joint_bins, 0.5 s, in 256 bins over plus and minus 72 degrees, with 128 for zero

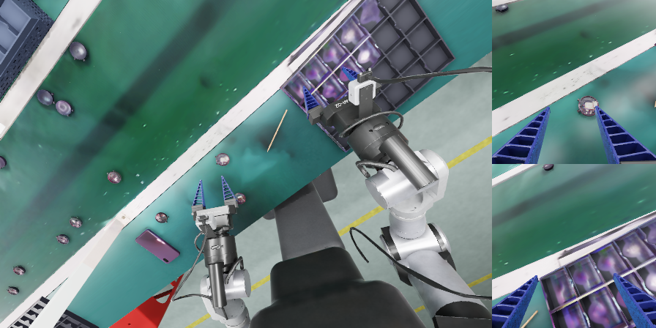R joints 0 -8 3 -123 -13 70 -80, 409 -191 93, 69 16 -70, 3 -98 -20, 103. L joints 44 11 -17 -138 5 34 95, 259 181 84, 78 -15 -60, -18 -98 1, 63. Camera 536 -40 706, -39 16 -91, -38 -93 0

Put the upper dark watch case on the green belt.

121 128 135 124 127 151 155 255 117 125 120 141 112 130 118 153
